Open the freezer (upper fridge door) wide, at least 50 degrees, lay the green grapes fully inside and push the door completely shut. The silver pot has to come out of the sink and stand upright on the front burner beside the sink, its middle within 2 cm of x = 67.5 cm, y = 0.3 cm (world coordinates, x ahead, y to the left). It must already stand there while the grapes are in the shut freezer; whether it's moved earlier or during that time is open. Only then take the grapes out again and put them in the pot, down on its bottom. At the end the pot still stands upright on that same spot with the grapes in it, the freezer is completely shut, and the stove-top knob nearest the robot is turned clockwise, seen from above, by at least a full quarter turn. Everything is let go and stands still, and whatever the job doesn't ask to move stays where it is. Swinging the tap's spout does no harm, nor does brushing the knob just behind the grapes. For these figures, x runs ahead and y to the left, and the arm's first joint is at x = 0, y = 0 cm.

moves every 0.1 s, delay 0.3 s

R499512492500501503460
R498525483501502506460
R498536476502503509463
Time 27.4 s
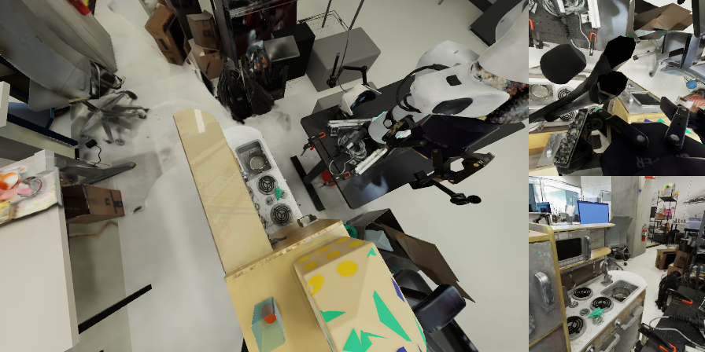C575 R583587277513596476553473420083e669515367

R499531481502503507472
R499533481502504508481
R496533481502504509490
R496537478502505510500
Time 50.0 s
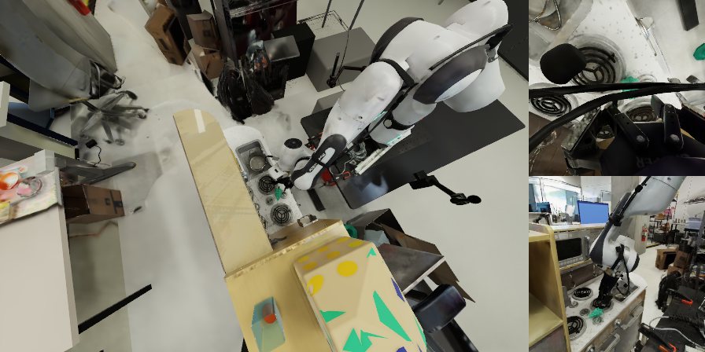C575 R521714290492594466598501478058e590564337

R501498499
R501498499
R501498500
hold
hold
R500498500
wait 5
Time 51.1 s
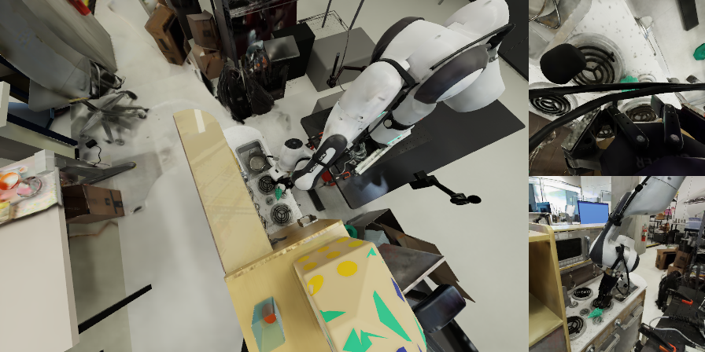C575 R522713290492594466598501478058e590564337

hold
R498514495
R496528489
R496531488
R493534487
R490533488
R487532488
R487532488
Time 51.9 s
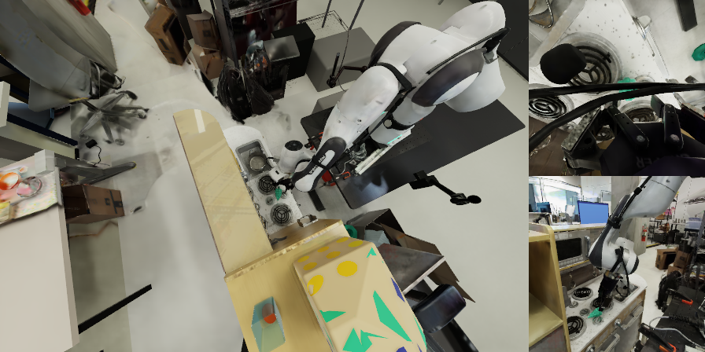C575 R523717288493594466598500479058e589566336

R487527489
R488522491
R489517493500501501460
R490513495500501501460
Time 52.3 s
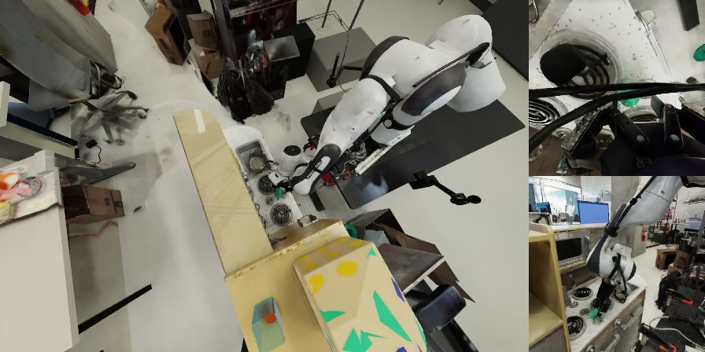C575 R523723286493594466598499479058e588572334

R490511495500501501460
R494512496500501500460e497513498
R496513496500501500460
R497512496500501500460
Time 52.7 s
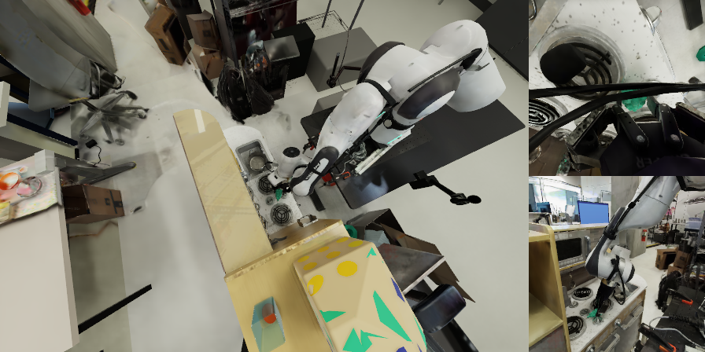C575 R522724286492594467598500479043e587574334

R497512496500501500460
R497512496
R497512496
R497512496
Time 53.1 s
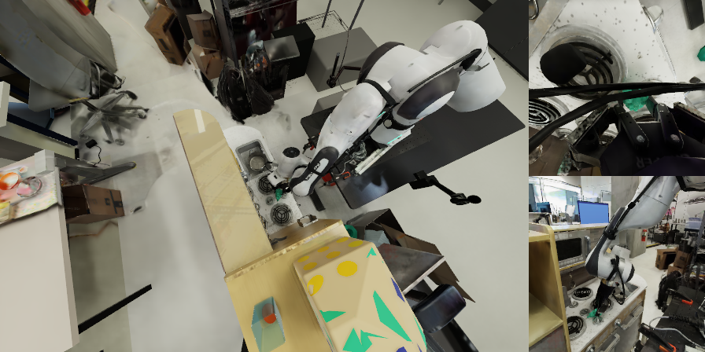C575 R521724286492594467598501479041e587574334

R497511496
R501497499
R505484502
R508472504
R511459505
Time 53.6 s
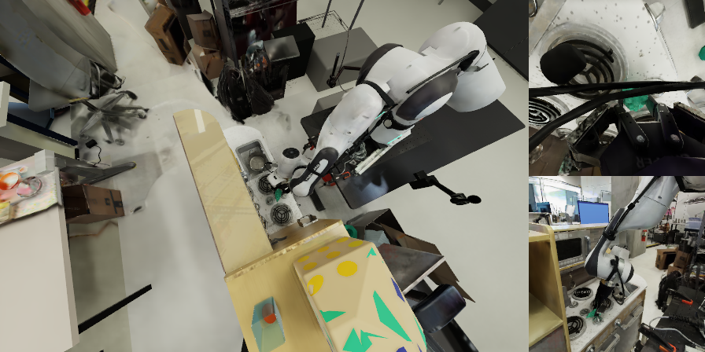C575 R521725285492594466598501478041e587575334

R510462506
R509470506
R509481506
R509489506
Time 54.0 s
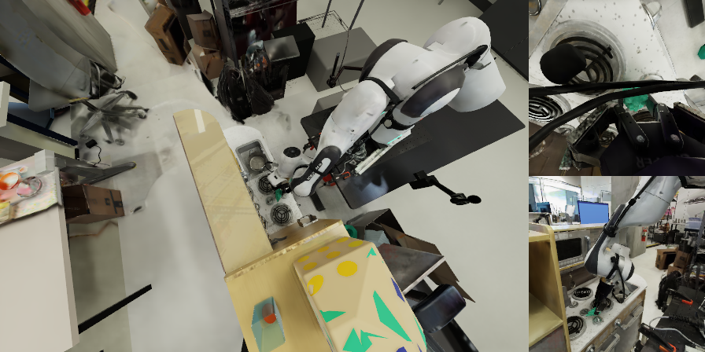C575 R521720285491594466598501478041e588572334

R508493505
R506493504
R503492503
R501493502
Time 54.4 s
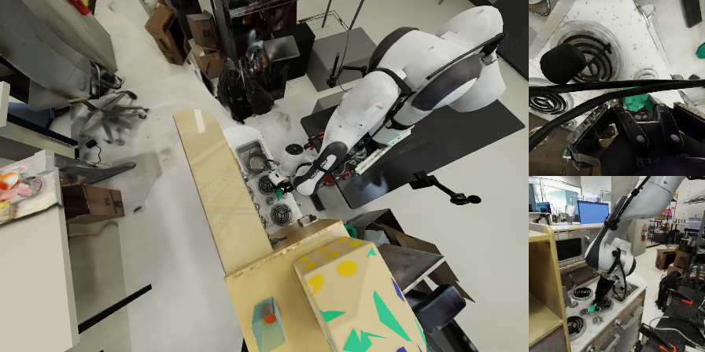C575 R522716285491594467598502478041e590567334

R500495502
R500498502
hold
hold
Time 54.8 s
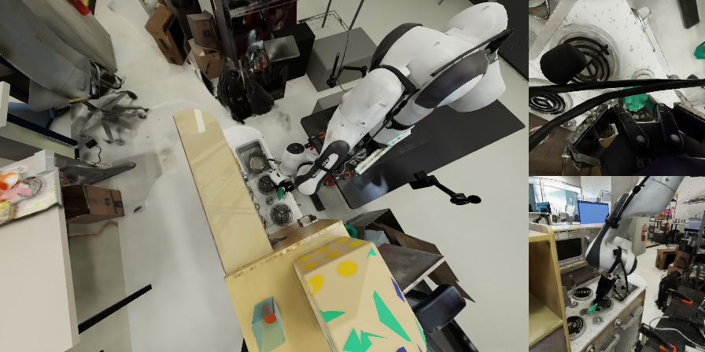C575 R523715286491594467598501478041e590565335

hold
hold
R499501498
R499501498
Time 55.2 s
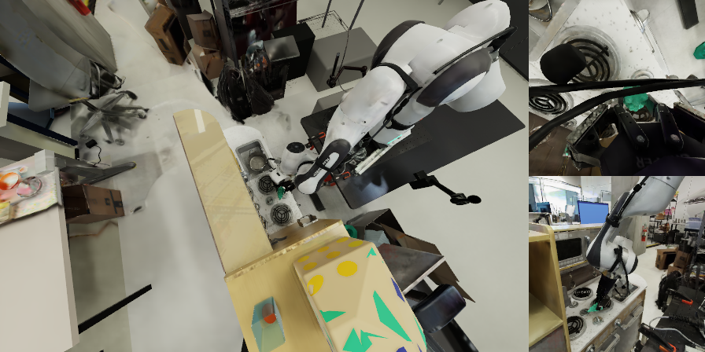C575 R523714286492594467597501478041e590564335

R499501499
R498501499
R498501499
R498501499
R498501499
R498501499
R498501499
R499501499
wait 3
R513495498501502500490
R526488496501505499490
R539482495502508499490
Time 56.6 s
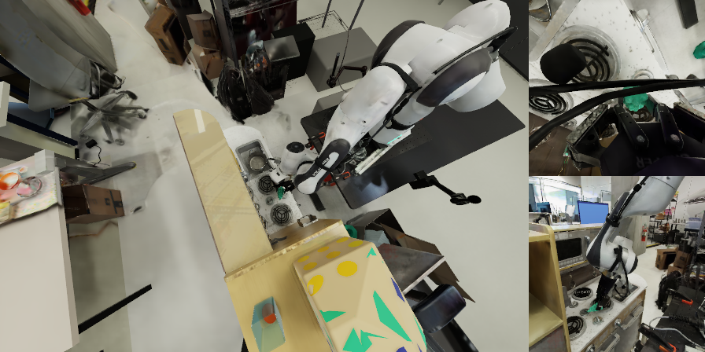C575 R523714286492594467597501478041e591564335

R537480498503507499490
R541475501504508500490
R544471503505510499490
R548469504505511499490
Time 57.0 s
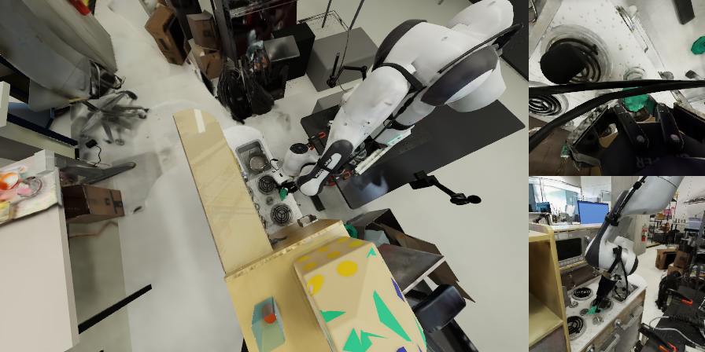C575 R528713284492594466597499474041e592563334

R541473505504509499490
R542472505504509500490
R543471506504510500490
R546470506505511499490
